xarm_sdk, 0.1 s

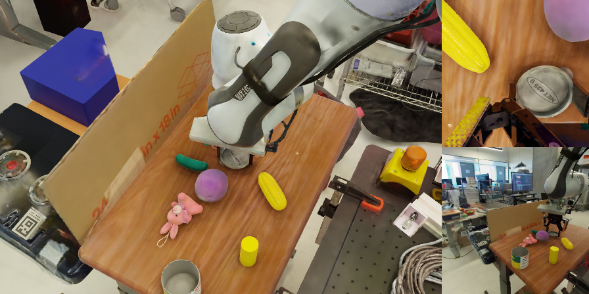R 570 -78 14, 0 -1 -100, 96 27 -1, 65. Camera 283 453 797, 32 -53 -78, -85 -52 0
arm.set_servo_cartesian([569.8, -77.5, 14.2, -179.6, 0.5, 105.4])
arm.set_gripper_position(628)

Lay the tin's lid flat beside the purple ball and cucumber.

arm.set_servo_cartesian([573.1, -77.8, 10.8, -179.9, 0.2, 105.4])
arm.set_gripper_position(825)
